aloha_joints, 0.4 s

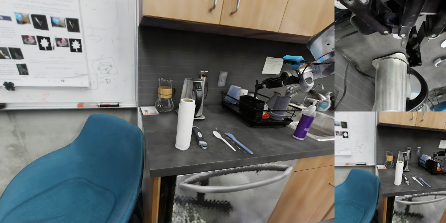R joints -39 15 -13 -107 69 100 57, 548 -322 236, 67 61 -43, -68 73 -1, 20. Camera 185 511 370, 76 -53 -38, -55 -83 7
[-0.686, 0.269, -0.223, -1.871, 1.198, 1.742, 0.987, 0.22]

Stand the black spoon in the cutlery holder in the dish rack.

[-0.686, 0.269, -0.225, -1.871, 1.193, 1.738, 0.996, 0.47]
